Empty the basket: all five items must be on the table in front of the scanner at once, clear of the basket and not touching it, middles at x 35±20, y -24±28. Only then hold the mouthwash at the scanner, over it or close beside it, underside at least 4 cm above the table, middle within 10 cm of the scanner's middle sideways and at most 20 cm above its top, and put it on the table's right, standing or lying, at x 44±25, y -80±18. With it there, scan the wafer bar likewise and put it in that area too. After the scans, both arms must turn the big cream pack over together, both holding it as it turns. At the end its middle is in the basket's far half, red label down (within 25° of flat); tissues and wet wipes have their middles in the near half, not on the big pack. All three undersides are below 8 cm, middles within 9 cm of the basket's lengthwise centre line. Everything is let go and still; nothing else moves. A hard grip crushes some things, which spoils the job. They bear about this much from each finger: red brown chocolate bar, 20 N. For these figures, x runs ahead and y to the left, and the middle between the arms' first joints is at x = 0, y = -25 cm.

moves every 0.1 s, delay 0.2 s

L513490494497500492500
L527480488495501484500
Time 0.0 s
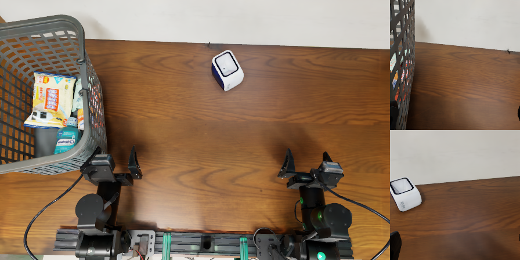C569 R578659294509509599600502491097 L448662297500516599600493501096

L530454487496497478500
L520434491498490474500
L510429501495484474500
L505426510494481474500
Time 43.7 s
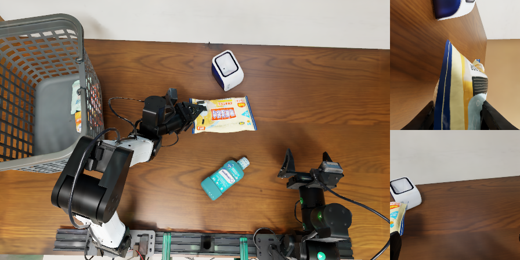C569 R578659294509510599600502491097 L508682334580537548536407510034

L506532488500507499514
L503523488499506500506
L502515489500506500511
L500515490500505500500
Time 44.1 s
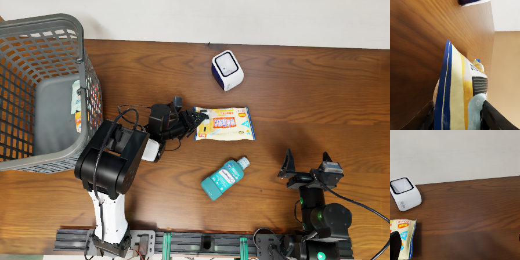C569 R578659294509510599600502491097 L510694332582537544536407510039

L492513490499504500513
L486508490499504501510
L480504491499504501505
L479503490500503501500
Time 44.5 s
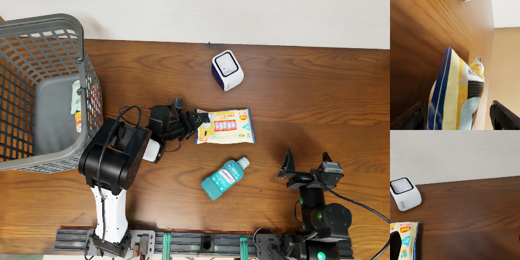C569 R578659294509510599600502491097 L510695332583536542535407508053

L482498489501504500500
L486496489501504500500
L488494491502504501500
L490495491502503501500
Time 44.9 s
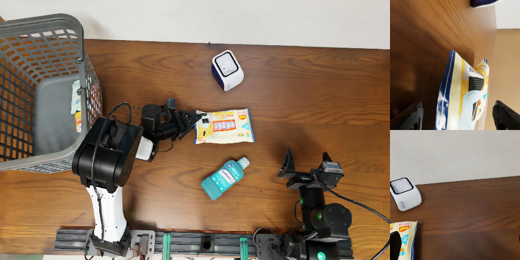C569 R578659294509510599600502491097 L504697332583537541536407510056

L492496491502503501500
L491496491502503500500
L490496490
L491497491
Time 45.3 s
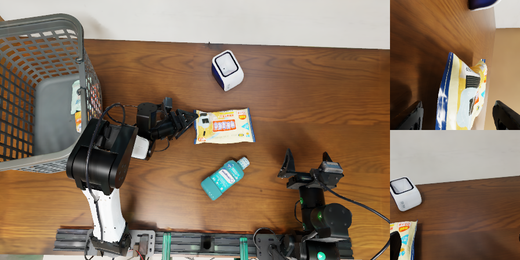C569 R578659294509510599600502491097 L501695332584537541536407510056

L494497491
L497498490
L497498491
L497499491
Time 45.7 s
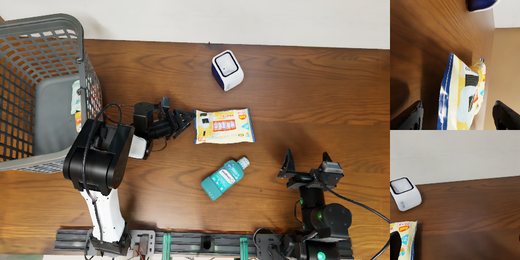C569 R578659294509510599600502491097 L500695332584536541536407509056

L497499491
L498500494
L499499496
L499500498
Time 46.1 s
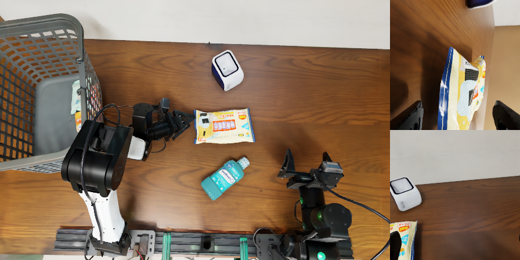C569 R578659294509510599600502491097 L499694331584536540536407508056

hold
hold
hold
hold
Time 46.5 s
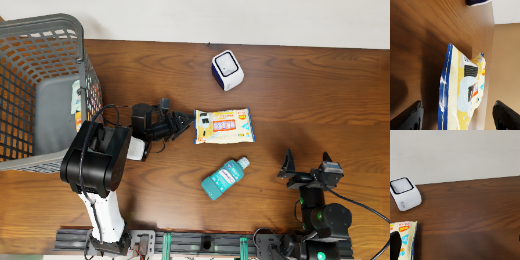C569 R578659294509510599600502491097 L499694330585536539536407507056

L490480495499499502500
L480459490500498503500
L481434496505496509500
L488425503508494514500
L486427509509493518506
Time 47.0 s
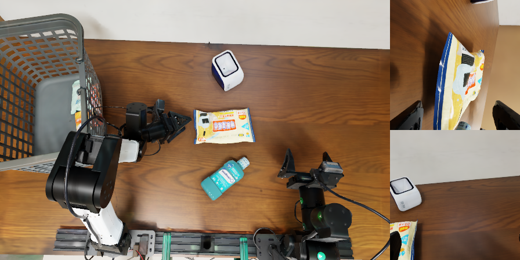C569 R578659294509510599600502491097 L494688326583541538539409515056

L479426518512492520506
L470431518511493519500
L462434517511493518500
L454437517510493517500
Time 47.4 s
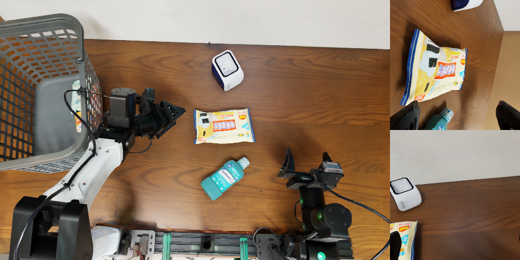C569 R578659294509510599600502491097 L489665323573554542551416518061

L452439514510494517500
L450439512510495517507
L449440510509496517507
L447442509509497517500
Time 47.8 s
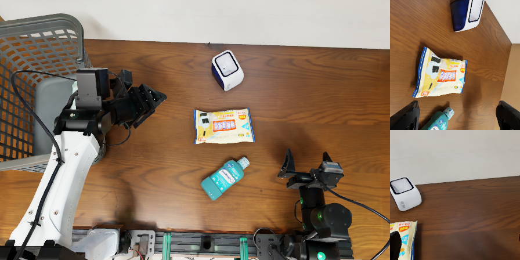C569 R578659294509510599600502491097 L475646324562563547562424520063

L445446509508497517500
L444459510505498516500
L444470510503498516500
L447481510502499515508
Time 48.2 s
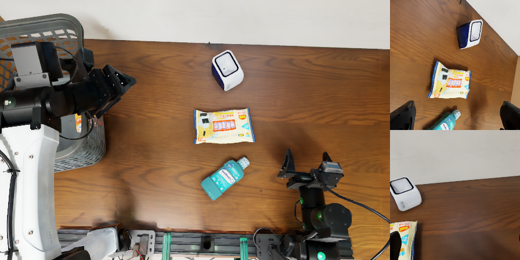C569 R578659294509510599600502491097 L458625323550568554570432521068

L450488509502500514508
L452493508501500513500
L452501508499501512500
L451507507498501511500
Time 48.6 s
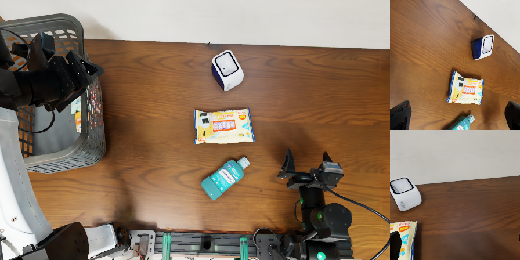C569 R578659294509510599600502491097 L442617323540572556577440522075

L451512507497502511500
L453519507496502510500
L455524507496503509500
L456528505495503508500
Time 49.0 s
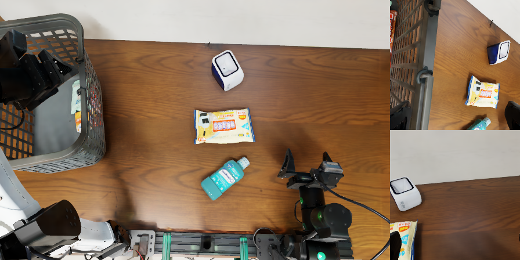C569 R578659294509510599600502491097 L428617323534576555581447524075

L459532505494504508500
L461535506493504507500
L463537506493504507500
L465542506492504506500
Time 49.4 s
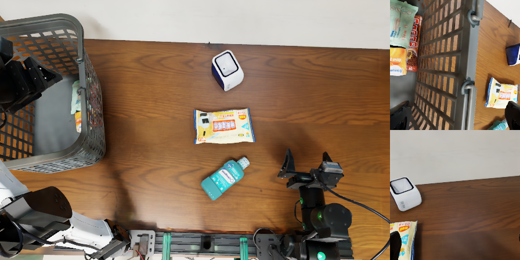C569 R578659294509510599600502491097 L417624323530580552584452525075

L468545506491505505500
L471549506490505504500
L476555507489505503500
L481558508488505503500
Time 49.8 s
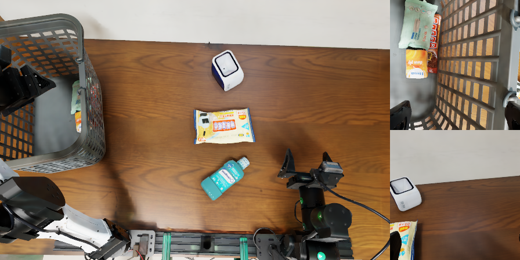C569 R578659294509510599600502491097 L408633324528584547587457524075

L485558508488505503500
L491559509487506503500
L496560510487506503500
L500560511486507502500
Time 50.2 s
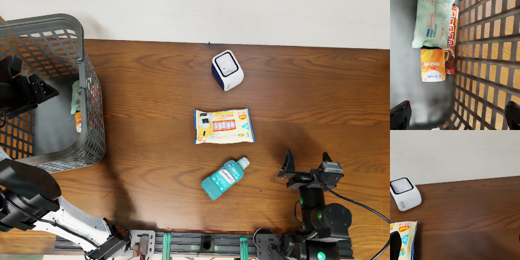C569 R578659294509510599600502491097 L402646326527588539590462523075

L504558511486507502500
L505555510488506502500
L505549508489505502500
L504542506490504502500
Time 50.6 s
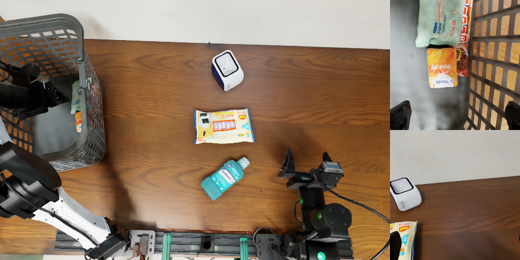C569 R578659294509510599600502491097 L401660329527592529592466521075

L503537505491504502500
L503534504492503501500
L504532504492503501500
L504530504493503501500
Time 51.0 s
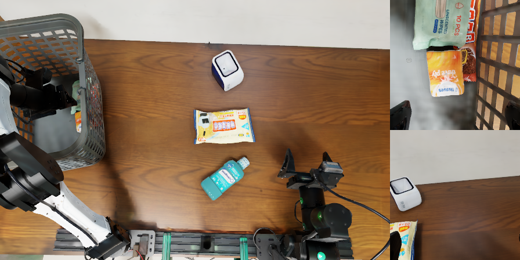C569 R578659294509510599600502491097 L403670331526594523593470519075

L504529504493503501500
L504529503493502501500
L503529503493502501500
L504529503493502500500
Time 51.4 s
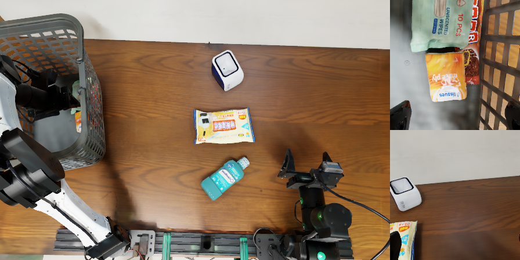C569 R578659294509510599600502491097 L403673331525595520594471518075

L503526502493502500500
L503523502494501500500
L503520502495501500500
L503519502495501500500
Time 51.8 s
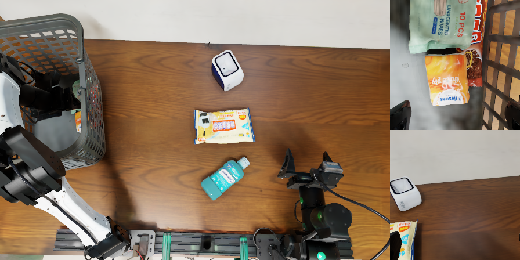C569 R578659294509510599600502491097 L403676332525595518594471518075

L503519502495501500500
L503519502495501500500
L502516501496501500500
L500509500
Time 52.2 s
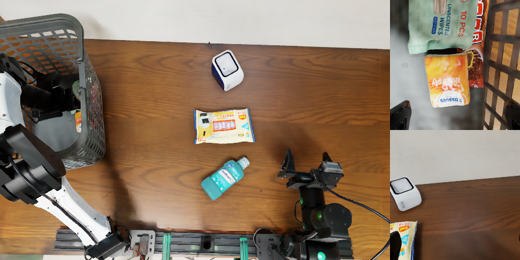C569 R578659294509510599600502491097 L404678332525595516594472518075

L499503500
hold
hold
hold
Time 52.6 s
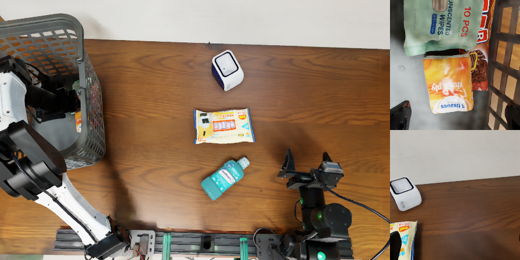C569 R578659294509510599600502491097 L404681332525596513595472518075

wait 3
L502511499500496500500
L504521498500494500500
L508524493498492499500
L507517493499492499500
L505509495500493500500
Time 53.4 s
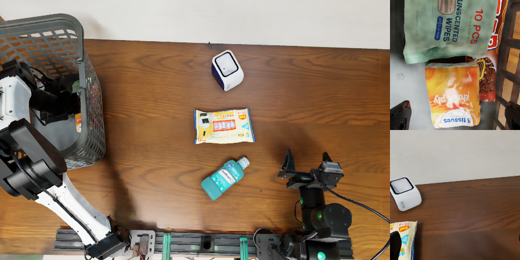C569 R578659294509510599600502491097 L404687332525596515594473520075

L503502496501494501500
L502498498501496501500
L502495500502497501500
L501495501502498502500
